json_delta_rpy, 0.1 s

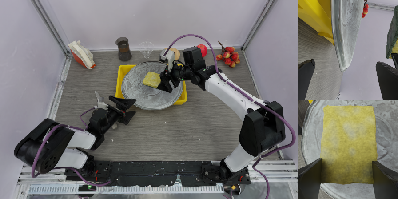R 363 -19 193, 30 80 -52, 93 -38 -4, 64. L 277 123 98, 84 -48 -24, 22 -10 97, 83. Camera -115 2 853, 50 5 -87, 5 -100 -3

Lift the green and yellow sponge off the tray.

{"right": {"position": {"x": -0.3, "y": -2.7, "z": -0.5}, "rotation": {"roll": 0.2, "pitch": -0.3, "yaw": 3.1}, "grip": 0.28}, "left": {"position": {"x": -4.3, "y": 4.5, "z": 3.7}, "rotation": {"roll": 1.1, "pitch": 0.1, "yaw": -1.7}, "grip": 1.00}}
